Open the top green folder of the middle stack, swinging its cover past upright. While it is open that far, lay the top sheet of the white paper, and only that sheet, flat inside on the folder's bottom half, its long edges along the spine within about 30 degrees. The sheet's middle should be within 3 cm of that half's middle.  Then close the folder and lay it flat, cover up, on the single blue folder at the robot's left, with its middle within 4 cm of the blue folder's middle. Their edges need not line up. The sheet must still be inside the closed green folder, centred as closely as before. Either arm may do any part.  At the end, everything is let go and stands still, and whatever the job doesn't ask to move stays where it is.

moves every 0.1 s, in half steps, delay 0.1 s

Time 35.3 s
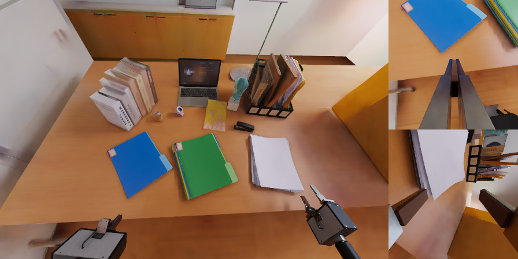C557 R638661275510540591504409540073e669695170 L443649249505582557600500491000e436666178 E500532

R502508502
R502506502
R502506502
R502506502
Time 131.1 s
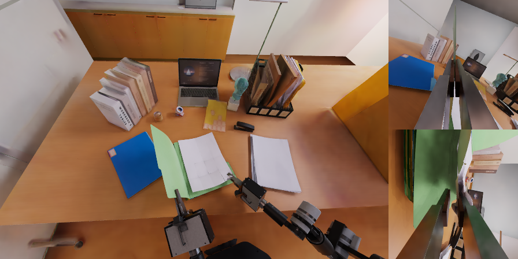C557 R553669294440534572478406526009e665691218 L493633269461489592583453529001e489695146 E500532

R500496500500500500505
R500494500500500500514
R500494500500500500512
R507496490
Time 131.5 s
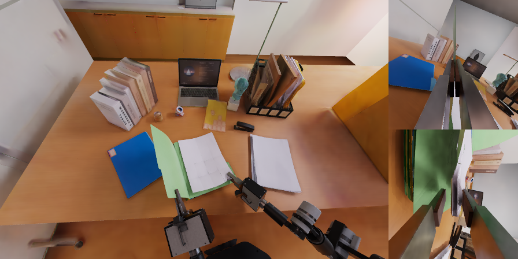C557 R553668294440534572478406527025e665691218 L493633269461489592583453529001e489695146 E500532

R514498481
R516498480
R518498480
R520498481
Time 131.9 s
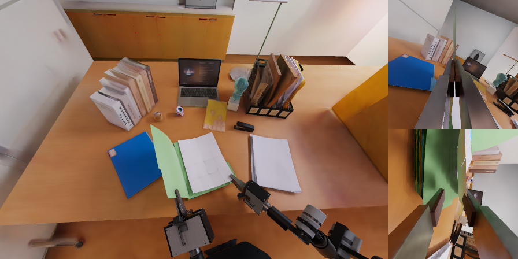C557 R557668290440534572479406526025e667692216 L493633269461489592583453529001e489695146 E500532

R520498481
R520496496
R522492509502502501500
R525490514
